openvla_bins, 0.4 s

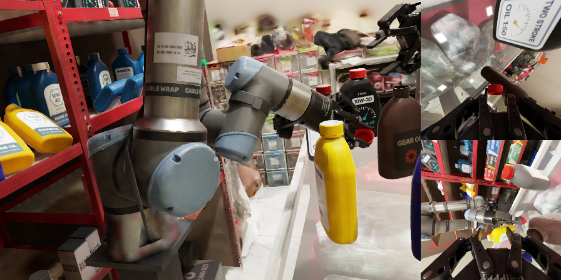R 350 -168 776, -81 59 -1, 55 77 31, 64. L 329 -9 800, 88 38 28, 26 -89 38, 38. Camera 380, -16 -95 -28

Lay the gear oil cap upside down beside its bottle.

128 128 128 128 128 128 186 133 142 131 77 103 117 70
